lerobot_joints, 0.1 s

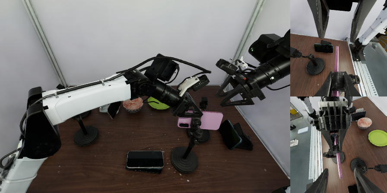R joints 9 88 98 -91 -46 -62, 248 -239 299, 0 73 -69, 97 -18 -19, 53. L joints -58 131 129 -33 37 8, 238 -171 250, -17 -87 -46, -97 6 24, 22. Camera -88 6 583, 77 0 -63, 0 -100 0
{"right_j1.pos": 9.1, "right_j2.pos": 87.6, "right_j3.pos": 98.3, "right_j4.pos": -91.5, "right_j5.pos": -45.9, "right_j6.pos": -62.0, "right_grip.pos": 57, "left_j1.pos": -58.4, "left_j2.pos": 131.0, "left_j3.pos": 128.9, "left_j4.pos": -33.4, "left_j5.pos": 37.1, "left_j6.pos": 7.7, "left_grip.pos": 23}

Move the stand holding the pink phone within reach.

{"right_j1.pos": 9.7, "right_j2.pos": 86.0, "right_j3.pos": 98.4, "right_j4.pos": -93.1, "right_j5.pos": -48.4, "right_j6.pos": -62.0, "right_grip.pos": 57, "left_j1.pos": -58.6, "left_j2.pos": 130.7, "left_j3.pos": 129.0, "left_j4.pos": -34.1, "left_j5.pos": 37.3, "left_j6.pos": 7.1, "left_grip.pos": 0}
